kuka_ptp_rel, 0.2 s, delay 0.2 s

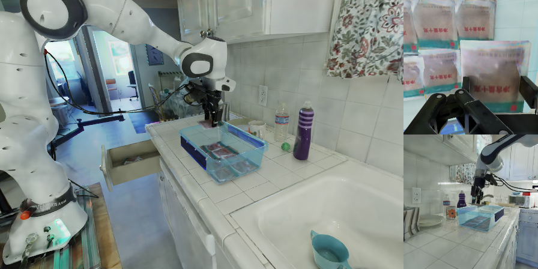R joints -16 14 12 -109 14 124 -5, 622 5 147, 4 25 -97, 11 96 25, 64. Camera 156 -695 438, 47 79 -38, 84 -53 -7

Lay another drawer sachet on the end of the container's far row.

PTP_REL {A1 0.40, A2 2.27, A3 -0.03, A4 0.57, A5 -0.25, A6 1.70, A7 0.07}
GRIP(54.2)
